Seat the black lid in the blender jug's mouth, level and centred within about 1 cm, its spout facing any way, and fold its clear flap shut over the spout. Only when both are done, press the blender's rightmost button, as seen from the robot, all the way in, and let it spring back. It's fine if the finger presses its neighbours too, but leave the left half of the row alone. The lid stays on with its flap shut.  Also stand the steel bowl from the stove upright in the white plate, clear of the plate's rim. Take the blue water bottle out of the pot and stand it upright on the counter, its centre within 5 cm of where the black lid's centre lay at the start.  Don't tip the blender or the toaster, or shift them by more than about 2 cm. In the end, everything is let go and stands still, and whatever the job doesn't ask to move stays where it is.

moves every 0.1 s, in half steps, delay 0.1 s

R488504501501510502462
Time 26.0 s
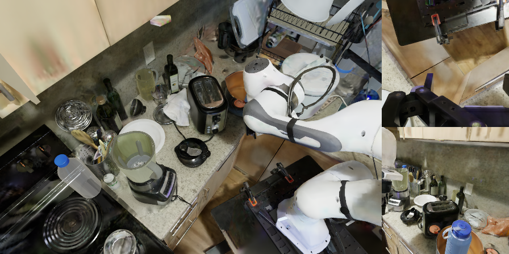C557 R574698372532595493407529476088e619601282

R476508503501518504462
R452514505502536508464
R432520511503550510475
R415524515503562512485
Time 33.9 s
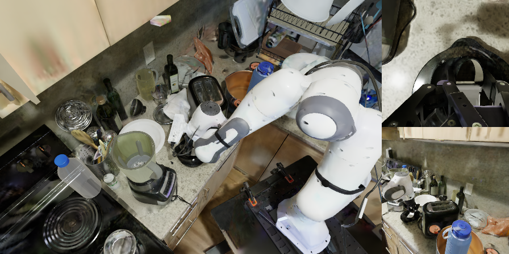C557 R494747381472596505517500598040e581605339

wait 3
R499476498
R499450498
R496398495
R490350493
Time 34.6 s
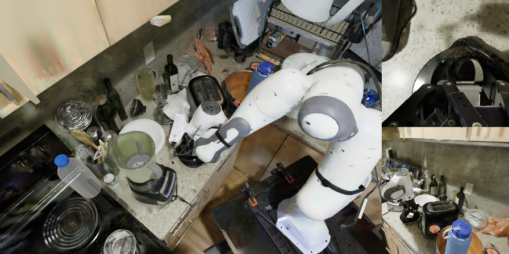C557 R495745381473596503518502598040e584603336

R484332488502482501490
R481332483504462501490
R477324477504448501490
R472316475502442501490
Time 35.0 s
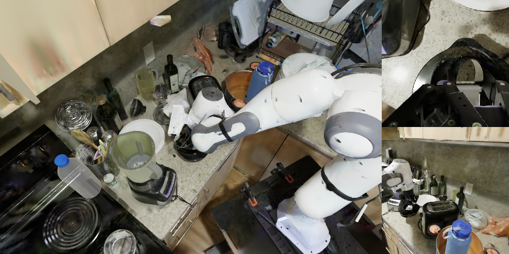C557 R495724378474596500504501600040e591598323

R468304474501442504490
R465294472499440504490
R467292472499440504490
R468294474499440504490
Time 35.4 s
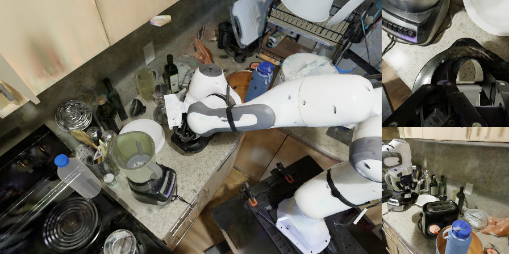C557 R492699374475597493474500597040e598596311

R463314473497436505490
R459332472497430505490
R438348465497432503490
R420356458497434503490
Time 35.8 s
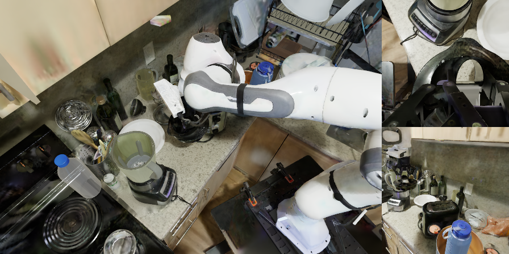C557 R490675368478596485444500583040e600596308

R385378447496440501490
R357400440498442501490
R340436439498448499490
R332464441498452499490
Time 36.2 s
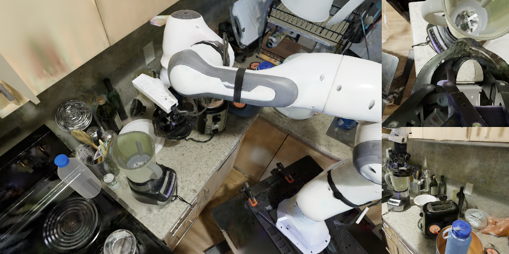C557 R476660356482596480422499563040e594597315

R356482459496462499490
R379488476496472499490
R418488498496484499490
R447484513498494499490
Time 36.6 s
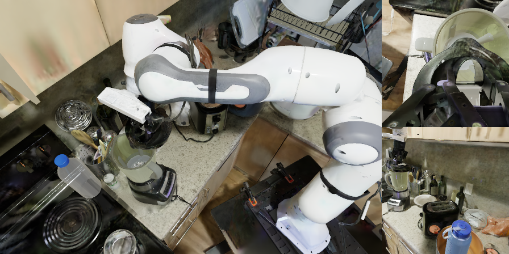C557 R460660347487596476412500547040e584600325

R467480517
R478478517
R481480514
R482482511
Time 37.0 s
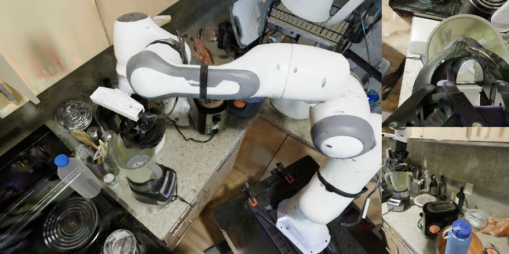C557 R458659349488596474411501546040e580603329

R482486509
R486488508
R489490505
R495492504
